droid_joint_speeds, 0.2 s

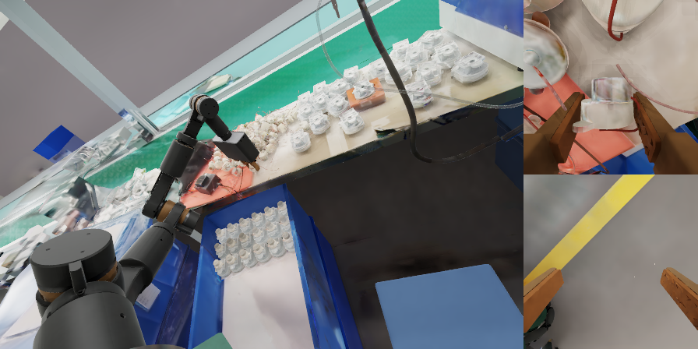R joints 116 -88 73 77 -10 -51 -159, 358 -433 -393, 25 -3 -97, 0 -100 4, 72. L joints 1 37 -63 -80 -60 110 -15, 537 710 21, 0 0 -100, 12 -99 0, 31. Base. Head 53 58. Camera 332 36 511, 24 76 -61, 61 -60 -51

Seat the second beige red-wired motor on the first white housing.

[0.00, 0.00, 0.00, 0.00, 0.00, 0.00, 0.00, 0.00, -0.04, 0.00, 0.00, -0.01, 0.00, 0.05, 0.04, 0.73, 0.000, 0.000, 0.00, 0.00, 0.00]
